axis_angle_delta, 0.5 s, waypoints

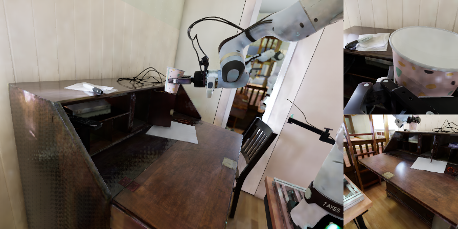R 661 -163 328, 95 25 -19, 25 -97 0, 78. Camera 353 587 434, 32 -89 -33, -91 -39 16

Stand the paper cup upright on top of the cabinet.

position: 8.0 0.8 1.2; rotation: 0.02 0.71 0.70 1.5; gripper: 7.8
